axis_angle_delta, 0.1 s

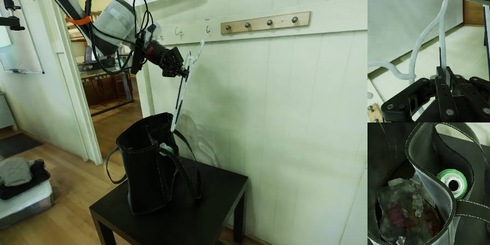R 683 1 82, 22 -78 -58, 22 62 -75, 10. Camera 80 -410 191, 75 55 -38, 56 -82 -8

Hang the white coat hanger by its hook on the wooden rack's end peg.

position: 4.3 -2.7 1.7; rotation: -0.58 -0.10 0.80 26.2; gripper: 0.0
